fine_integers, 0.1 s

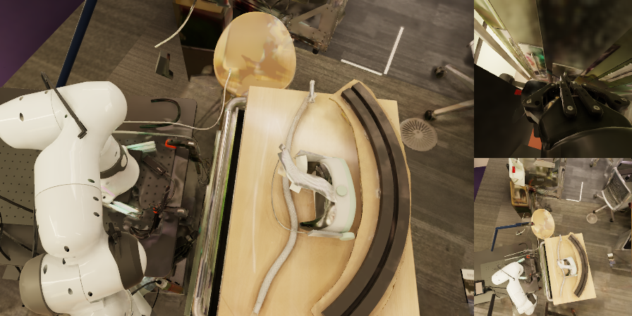R 240 -119 -268, 68 70 19, 26 1 -96, 6. Camera 405 -335 806, -5 43 -90, 99 11 0
24016,-11919,-26836,-13643,4126,-7956,597

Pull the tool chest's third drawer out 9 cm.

24017,-11919,-26837,-13647,4120,-7960,202
